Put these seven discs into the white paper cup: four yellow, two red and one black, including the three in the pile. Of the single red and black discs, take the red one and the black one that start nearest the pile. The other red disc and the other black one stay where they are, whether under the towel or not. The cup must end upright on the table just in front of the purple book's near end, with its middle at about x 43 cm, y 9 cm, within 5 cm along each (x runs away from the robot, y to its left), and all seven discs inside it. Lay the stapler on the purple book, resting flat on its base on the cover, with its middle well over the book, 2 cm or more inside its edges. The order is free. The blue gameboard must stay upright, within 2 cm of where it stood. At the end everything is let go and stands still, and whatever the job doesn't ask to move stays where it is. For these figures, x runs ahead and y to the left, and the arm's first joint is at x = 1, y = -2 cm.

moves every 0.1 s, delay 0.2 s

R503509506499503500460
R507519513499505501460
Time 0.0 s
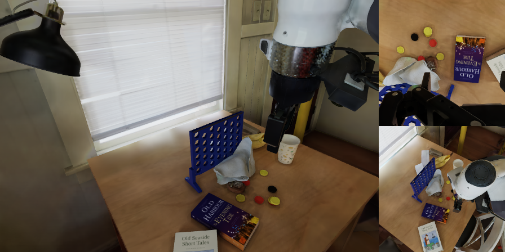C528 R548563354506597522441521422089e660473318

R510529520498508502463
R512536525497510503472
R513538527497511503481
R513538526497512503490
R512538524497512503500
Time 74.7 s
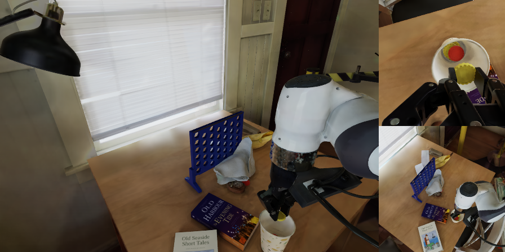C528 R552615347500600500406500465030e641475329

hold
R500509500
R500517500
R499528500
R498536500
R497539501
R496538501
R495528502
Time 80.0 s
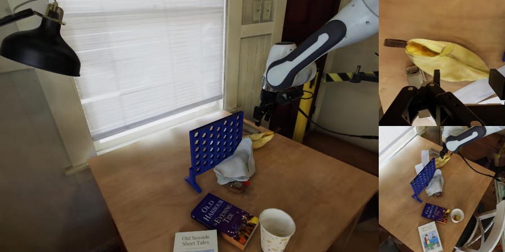C528 R578615472491599512421500438066e636494374

R494518553499495500500
R493519553499495500500
R492519553499495500500
R491519552499495500500
R492517540499496500500
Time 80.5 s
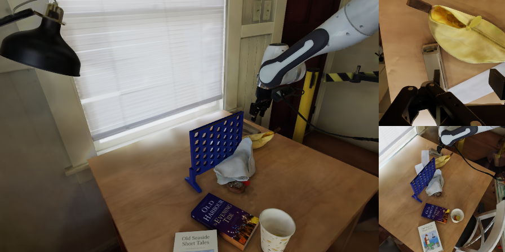C528 R578618490490599513424501435066e634504384

R492519535499496500500
R492520530499496500500
R493519527499496500500
R494519524499497500500
R495516517498497500500
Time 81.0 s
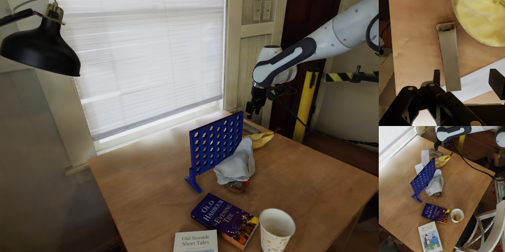C528 R576621502489598514426501433066e632515391

R496516512
R496516508
R497517506
R497518504499498501500
R497518504
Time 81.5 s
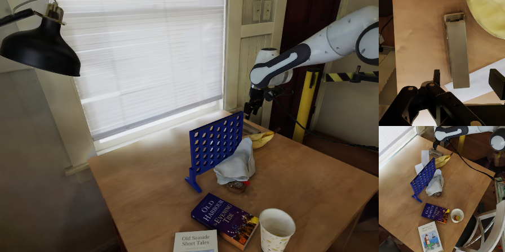C528 R575624506489598513427501432066e631522395

R497518504
R497515504
R496513504
R496510504
R496509504
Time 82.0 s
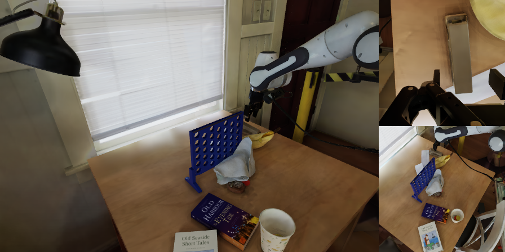C528 R576628506489599513427501432066e631524396

R496508503
R497508503
R497508502
R498506502
R498503501
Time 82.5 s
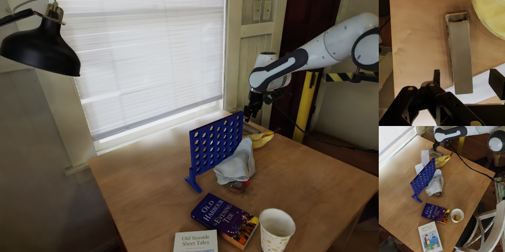C528 R575629507489599512428500431066e631525396

hold
hold
R500498500
hold
hold
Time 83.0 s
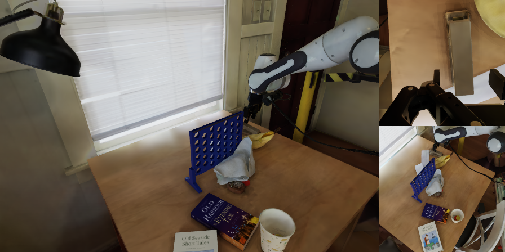C528 R575630507488598512428500431066e631527397

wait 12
R500509498500494499500
R498519497500489499500
R498531498500491500500
R498540500500494500500
R498540503
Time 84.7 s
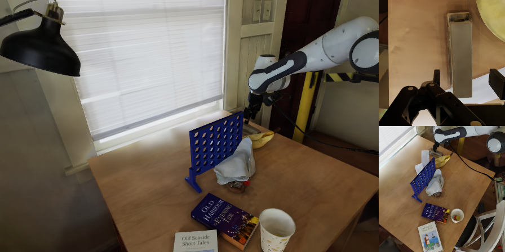C528 R575633506488599511433500426066e631528397

R497536505
R496523508
R495511509
R495503510502500501460
R496500509502500501460
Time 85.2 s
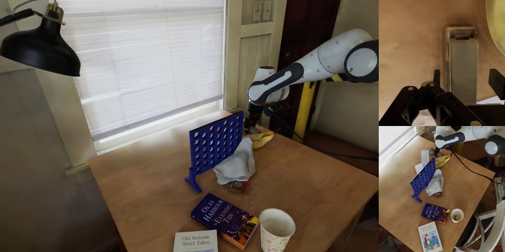C528 R575645504488599509434499425066e630534399

R496500509502500501460
R497501508502500500460
R497502506502500500468
R498503505501500500477
R499503503501499500482
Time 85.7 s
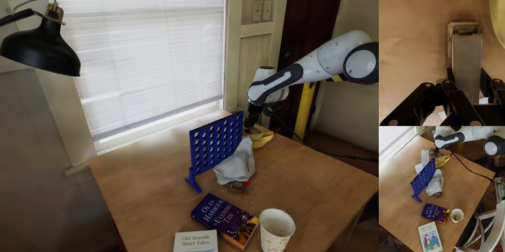C528 R574644506487599511434499425031e630535399

R500503502501499499482
R501503501500500499482
R501503500
R502503500
R502503499
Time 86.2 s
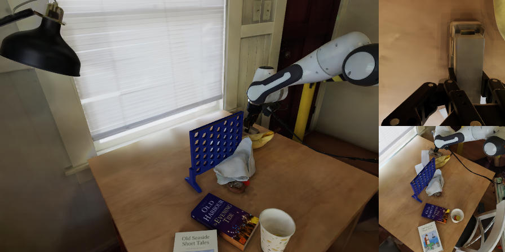C528 R574644507486598511435500424031e630536399

R502503498
R502503498
R502503498
R502488498
R502473498
R503449495
R503426491
R503431490
R505428477
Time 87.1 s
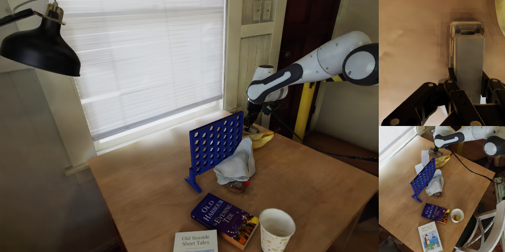C528 R574639508487598512435501424031e631533398

R508432464498500499490
R510440453
R513446446
R515454440
R516461436
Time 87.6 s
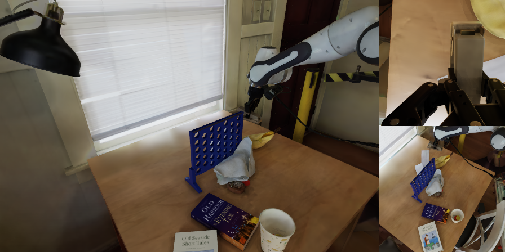C528 R573619503486598512436501424031e633518393

R517469434
R517474433
R518478432
R518480432
R518480433
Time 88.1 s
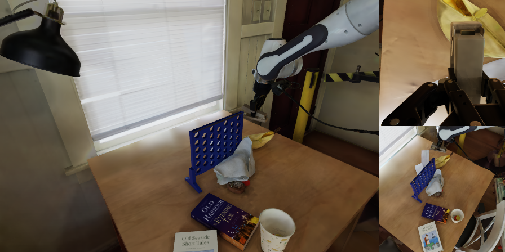C528 R576612486488599510436500423031e636502383

R518480433
R516480433
R514480433501502502490
R512481434501502502490
R510481434501502502490
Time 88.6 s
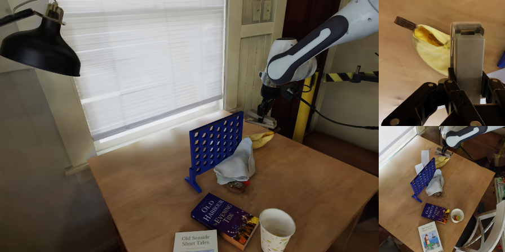C528 R579611467489599510437501422031e640490371

R508482435501503502490
R506483436501503502490
R503483436501503502490
R501484437501503502490
R498485439501504502490
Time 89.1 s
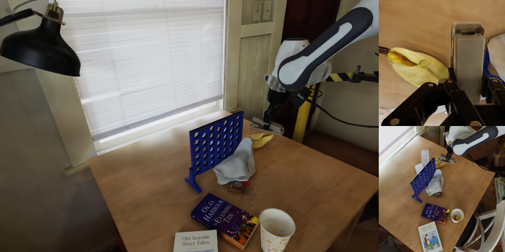C528 R578609448489599509438500421031e642482360

R496485440502504502490
R494486442502504502490
R493487443502503502490
R491488445501503502490
R489488448501503502490
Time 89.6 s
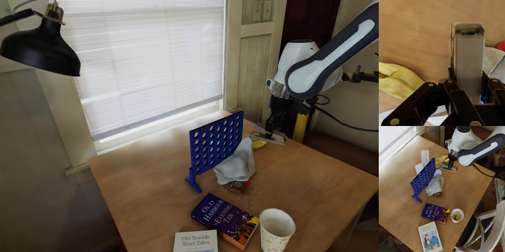C528 R573608429489599509438500421031e643478350

R486489450501504502490
R484490452502504502490
R483491454502504502490
R482491456502503502490
R481492459502503501490
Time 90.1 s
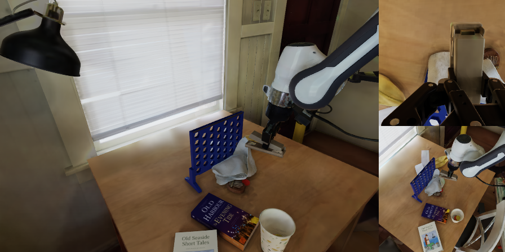C528 R563608412488599509438499421031e642476343

R480492462503503501490
R478493464503503501490
R476495466502503501490
R474496468502502501490
R471498470
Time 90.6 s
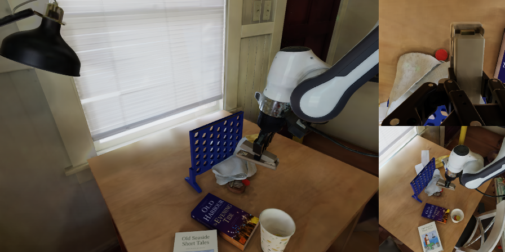C528 R552608397487599509438500422031e640476340

R467499472
R465500472
R464503473
R465505473
R466510474
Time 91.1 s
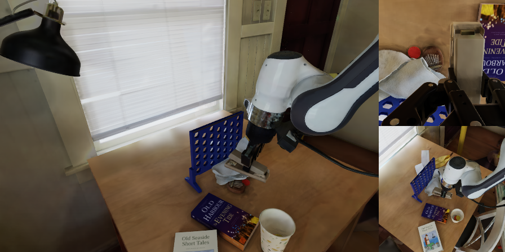C528 R539609385487599511438500421031e636478341

R467514475
R470522478
R473528480
R478535486
R482538490
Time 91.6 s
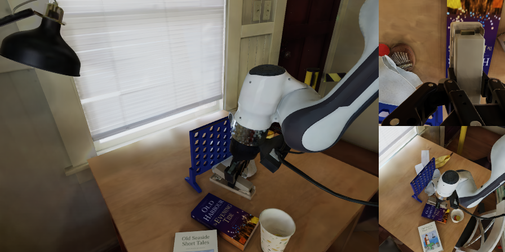C528 R527615374487599511438500421031e627482347

R488528496
R492525500
R495520502
R496518503
R497515502
